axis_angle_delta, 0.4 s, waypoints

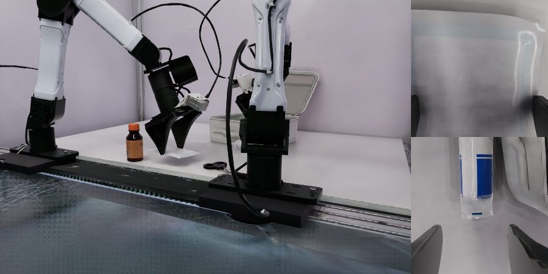R 337 -178 78, 39 53 -76, 92 -30 26, 41. L 151 -10 43, -6 -43 -90, -100 5 5, 74. Camera -570 -490 237, 87 46 -19, 47 -88 0

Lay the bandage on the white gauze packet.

right position: -0.1 0.2 -0.4; rotation: 0.51 0.21 0.83 1.8; gripper: 4.2
left position: -0.8 -1.6 -1.7; rotation: -0.62 -0.49 0.62 5.6; gripper: 3.4
